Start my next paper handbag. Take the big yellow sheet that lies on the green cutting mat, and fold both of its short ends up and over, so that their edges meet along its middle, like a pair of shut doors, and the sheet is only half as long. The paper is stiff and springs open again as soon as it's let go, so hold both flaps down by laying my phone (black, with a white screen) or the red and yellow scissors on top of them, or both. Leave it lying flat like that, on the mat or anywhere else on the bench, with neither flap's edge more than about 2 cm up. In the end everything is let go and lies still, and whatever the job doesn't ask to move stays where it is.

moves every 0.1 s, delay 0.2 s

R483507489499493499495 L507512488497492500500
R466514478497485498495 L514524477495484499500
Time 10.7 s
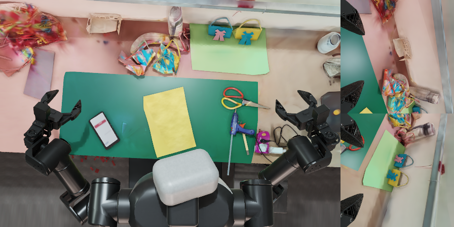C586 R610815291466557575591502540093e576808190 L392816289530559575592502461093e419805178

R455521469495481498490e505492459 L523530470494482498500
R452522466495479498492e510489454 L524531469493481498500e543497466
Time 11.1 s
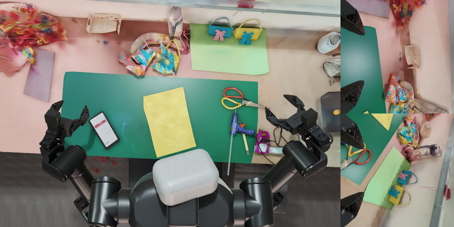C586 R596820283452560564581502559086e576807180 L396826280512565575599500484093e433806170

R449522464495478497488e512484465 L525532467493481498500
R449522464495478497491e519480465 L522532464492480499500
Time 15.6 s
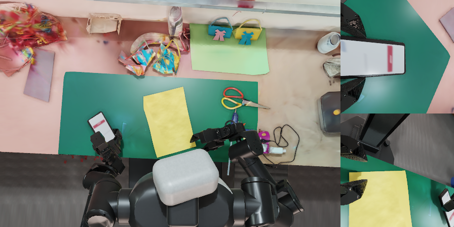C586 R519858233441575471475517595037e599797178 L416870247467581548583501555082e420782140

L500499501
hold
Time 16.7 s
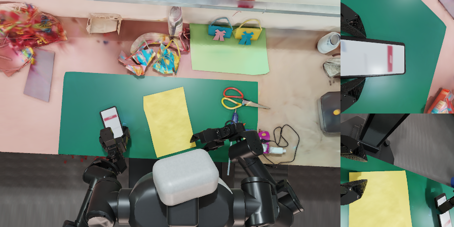C586 R519858233441575471475517595037e599797178 L429870255482581556595501530082e412784146

L548499524500527500490e487516537
L548499525500526500490
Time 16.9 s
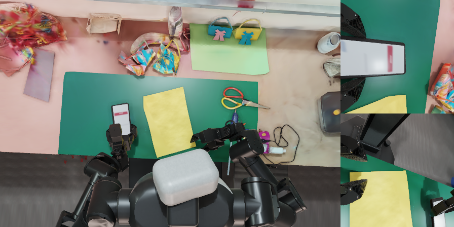C586 R519858233441575471475517595037e601796179 L439870259493581558599501511082e407786153

L548499525501527500490
L547499525501527500490
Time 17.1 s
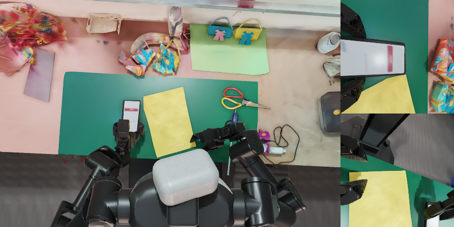C586 R519858233441575471475517595037e601796179 L449870264505581558600500491082e404789160

Re508496507 L547500523500527500490
Re508496507 L548499524500527500490
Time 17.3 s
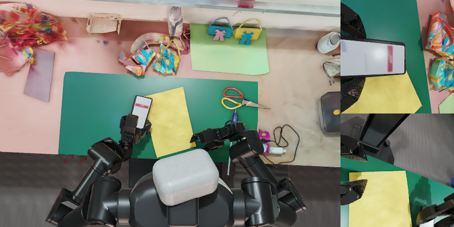C586 R519858233441575471475517595037e601796180 L459870269516581556596500472082e401792170

R499516498 L545501523501526500490e503509555
R496531496 L544503522501526500490e506506554
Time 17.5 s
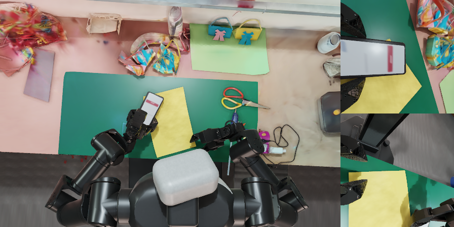C586 R519858233441575471475517595037e602795180 L469870273527581552589500454082e400794181

R498534495 L528512513500516500490
R499527498 L513517507500505500490
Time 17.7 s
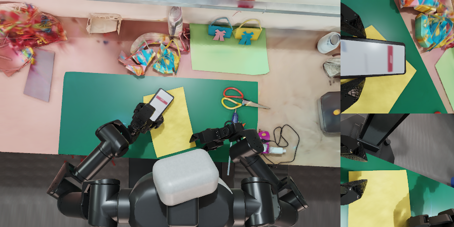C586 R518862233441575471475516595037e602796181 L478870278537581546578500438082e400796192

R500519500 L505520499
R500514500 L504515498
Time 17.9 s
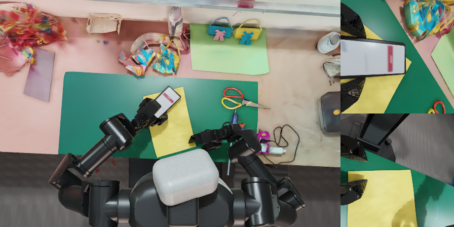C586 R518868232441575471475517595037e601797181 L482872281540580544573501431082e401797198

R500508501499500499463 L502507499
R501504501499500499463 L501503498
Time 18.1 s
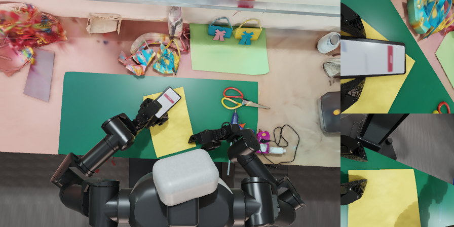C586 R517871231441575471475517595037e600797181 L483876281541581543572500431082e402797199

R501501501500500500474 L501503497
R501501500500500500493 L501503497
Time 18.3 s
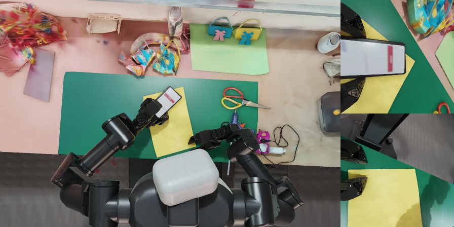C586 R517873232441575470475518595018e599798182 L483876282541580543572500431082e402797199

R501501500500500500493 L501503497
R501501500500501500493 L500503497
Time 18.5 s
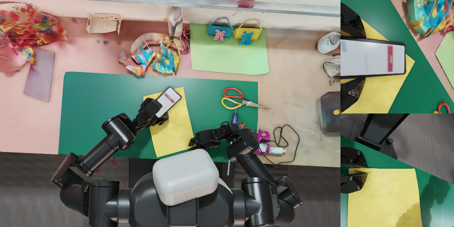C586 R517873232441575470474518595009e599798182 L483876282541580543572500431082e402797199

L500503497
L500503497
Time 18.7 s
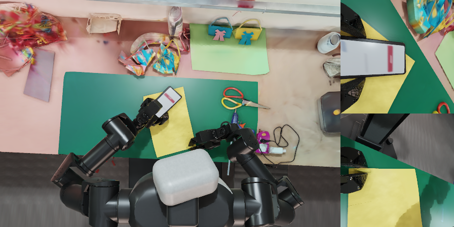C586 R517873232441575470474518595009e599798182 L483876282541580543572500431082e403797199

L500503497
L500503497
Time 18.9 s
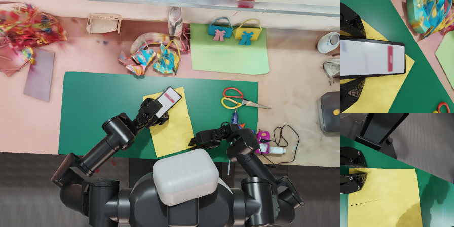C586 R517873232441575470475518595009e600797182 L483876282541580543572500431082e403797199

L500503497
L500503497
L500503497
L500503497
L500503497
R500492501499500499493 L500503497
R500484502498500499493 L499503497
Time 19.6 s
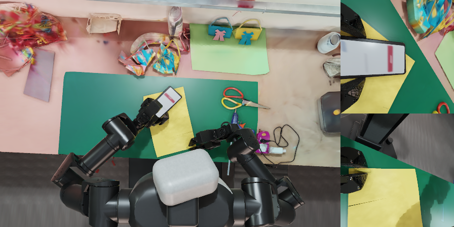C586 R517873232441575470475518595009e600797182 L483876282541580544572500431082e403798199

R498477506498499500493 L499503497
R498474510497499500493 L499503497
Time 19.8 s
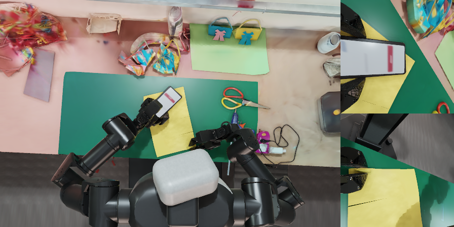C586 R517871232442575470476519595009e600797182 L483876282541580544572500431082e403798199

R496472518497500499493 L499503497
R493473524497500499493 L499503497
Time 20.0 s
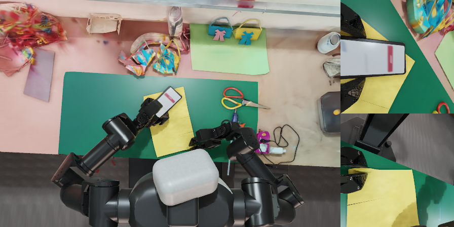C586 R517866232442575467475522594009e600798184 L483876282541580544572500431082e403798199

R492478530497500499493 L499503497
R491482533497500499493e496503543 L499503497
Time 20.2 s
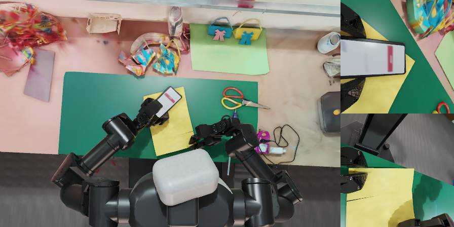C586 R517861235443574465475526593009e599799188 L484876282541580544572500431082e403798199

R491490536497500499493e496500548 L499503497
R491496538497499499493 L499503497
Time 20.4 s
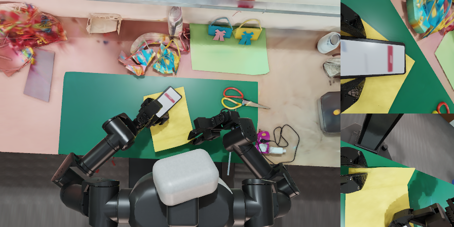C586 R515857241443573463476529593009e597800194 L484876282541580544572500431082e403798199

R491504536496499499493 L499503497
R491510535496500499493 L499503497
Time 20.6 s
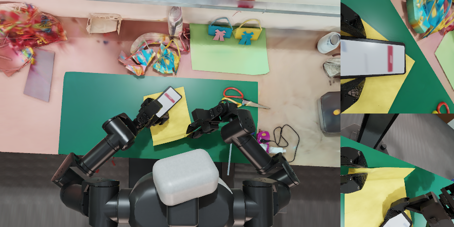C586 R513855248444573461476531592009e595801203 L484876282541580544572500431082e403798199

R493517529496500498493e490494538 L499503497
R494521523495499498493e492492536 L499503497
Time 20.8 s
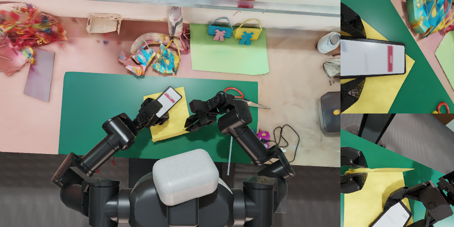C586 R511856255444572459476534591009e592801211 L484876282541580544572500431082e403798199

R497523517496499498493 L499503497
R497525513497500499493 L499503497
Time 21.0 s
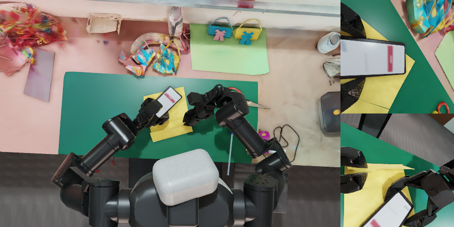C586 R509860260445571456477537590009e589800218 L484876282541580544572500431082e403798199

R499522506497500499493 L499502497
R500520503496500499493e493496514 L499502497
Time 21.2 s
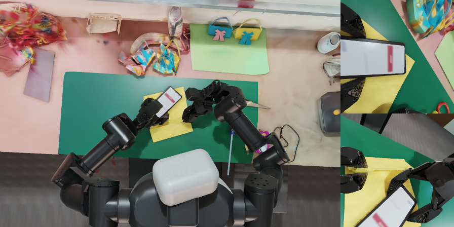C586 R509865264445570454477539589009e587800223 L484876282541580544572500431082e403798199

R500511500e498496510 L499503497
R501504499 L499503497
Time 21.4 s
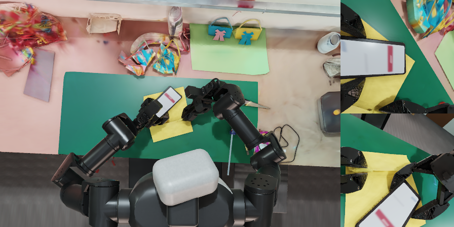C586 R508869265445570453477541588009e585800225 L484876282541580544572500431082e403798199

L499502497
L499502497
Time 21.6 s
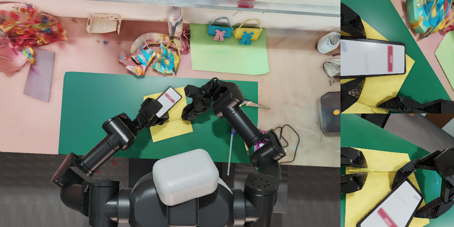C586 R508871265446569452478543588009e584799227 L484876282541580544572500431082e403798199

L499502497
L499502497
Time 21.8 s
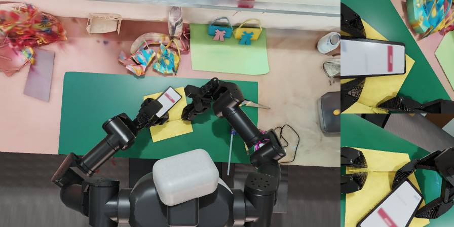C586 R508871265446569452477543588009e584799227 L484876282541580544572500431082e403798199

L499502498
L499502498
L499502497
L499502497
L499502498
L499502498
L499502497
L499493497
L499484498
R501500501501504500493 L499479498
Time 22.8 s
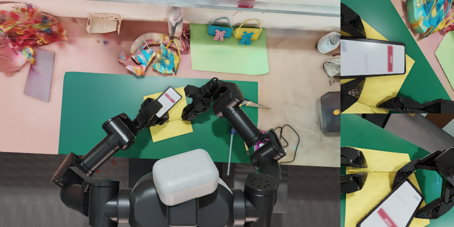C586 R509871265446569452477543587009e584799227 L484876281541581543572500431082e403798199

R502500500501508500493 L499476499
R504499498500512500493e516501483 L499482493
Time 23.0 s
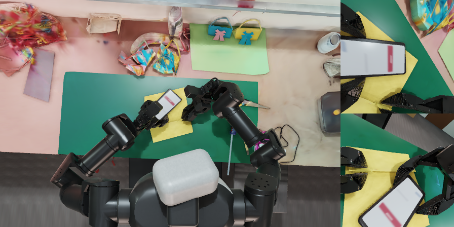C586 R509871265446569452478543587009e584799226 L483875279540582541572499431082e402797198

R505499497500515500493e517502477 L498488489
R506499495501517500493 L498492484502499500490
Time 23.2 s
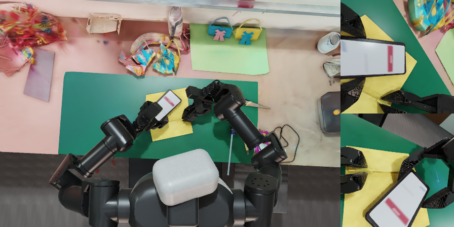C586 R509871264443569456484543589009e586799223 L483871277540582541572499431082e401796197

R504499493501519501493 L498493482e496496478
R504498493500521501493 L499493479501498499490
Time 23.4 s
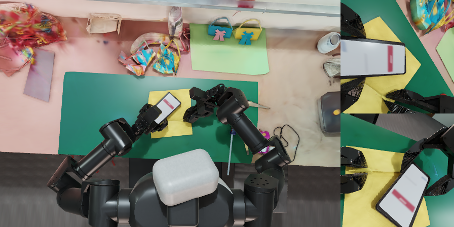C586 R510871264439569463494543590009e590800218 L482871273540582541572500431082e400795194

R505498493500522500493 L498493478501498498490
R503498493500522500493 L498494477
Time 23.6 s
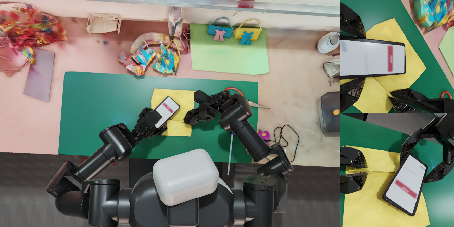C586 R511871262434569472507543590009e592801211 L481871268539582542573500431082e399795190

R502498493500523501493 L496496478502498499490
R500498493500522501493 L497497478
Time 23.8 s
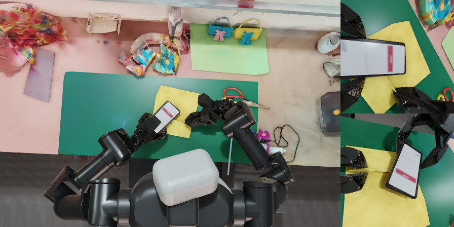C586 R512871261430570483521543588009e593802202 L481870262539582542573499432082e397793185

R501499493500521500493 L497497479
R499498495500518500493 L497497482
